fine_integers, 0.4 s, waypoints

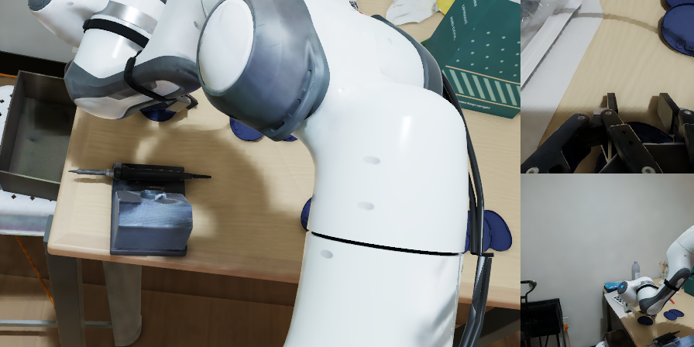R 656 -146 14, -1 -67 -74, -100 -1 3, 43. Camera 39 193 867, 42 -40 -82, -34 -90 26
65602,-14582,1419,18014,-17700,6675,4269

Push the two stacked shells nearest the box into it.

65186,-13573,1148,17993,-17896,6814,4260
